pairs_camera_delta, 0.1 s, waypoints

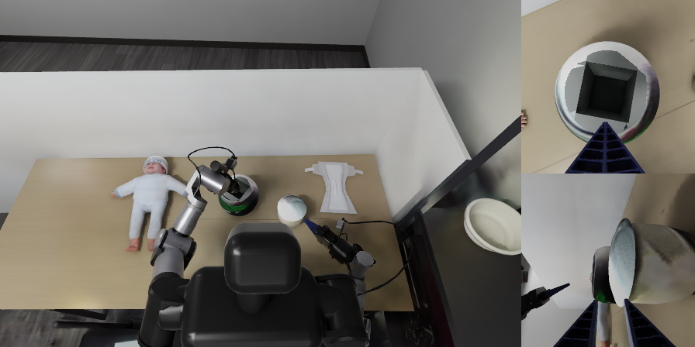R 209 216 1227, -60 -59 54, 19 54 82, 28. L -129 58 1232, 19 9 98, 92 32 -21, 0. Camera 1284, 0 -54 -84

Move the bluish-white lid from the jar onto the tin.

R: position x=+0 y=+6 z=+12 rotation rx=-1.0 ry=-4.8 rz=+4.5 grip=-1 | L: position x=+0 y=+0 z=+0 rotation rx=+0.5 ry=+0.0 rz=-0.4
